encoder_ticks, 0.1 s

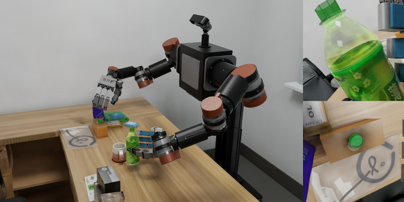R joints 155 -75 31 48 -48 41 -96, 545 -214 194, 18 -14 -97, -81 -58 -7, 74, tips -99 -54 142, -122 -144 145, -94 -160 142, -67 -176 139. L joints -151 -62 -14 40 -133 -86 25, 521 270 131, 90 -43 -2, -43 -90 0, 37, tips -102 59 139, -109 130 141, -72 130 133, -33 121 109. Camera 936 1681 914, -32 -88 -34, -94 34 0
3809,1193,2400,2592,1501,2515,954,74,-99,-54,142,-122,-144,145,-94,-160,142,-67,-176,139,324,1342,1894,2506,539,1069,2328,37,-102,59,139,-109,130,141,-72,130,133,-33,121,109

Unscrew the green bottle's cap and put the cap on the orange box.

3809,1193,2400,2592,1501,2515,954,76,-99,-54,142,-121,-143,145,-94,-160,142,-66,-176,139,324,1340,1907,2463,520,1053,2369,33,-102,59,139,-109,130,141,-72,130,133,-33,120,109
